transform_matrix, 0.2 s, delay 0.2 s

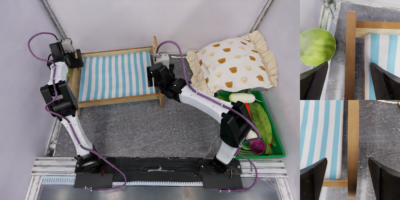R 399 -11 207, 87 13 -48, 15 -99 0, 76. L 568 489 121, 77 8 -63, 12 -99 2, 77. Camera -161 9 949, 50 3 -87, 1 -100 -3
right matrix: 0.470 0.148 0.870 0.399 0.070 -0.989 0.131 -0.011 0.880 -0.001 -0.476 0.207; gripper: 0.076
left matrix: 0.626 0.121 0.770 0.568 0.092 -0.992 0.081 0.489 0.774 0.021 -0.632 0.121; gripper: 0.077

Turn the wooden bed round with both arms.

right matrix: 0.455 0.129 0.881 0.405 0.068 -0.992 0.110 -0.015 0.888 0.010 -0.460 0.209
left matrix: 0.624 0.119 0.773 0.573 0.080 -0.993 0.089 0.492 0.778 0.006 -0.629 0.117; gripper: 0.076
